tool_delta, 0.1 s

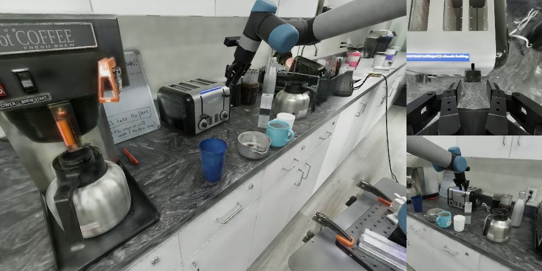R 119 212 842, -29 91 30, 73 0 69, 38. Camera 425, -1 49 87, 100 2 0

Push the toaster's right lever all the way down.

R499501503500500500501
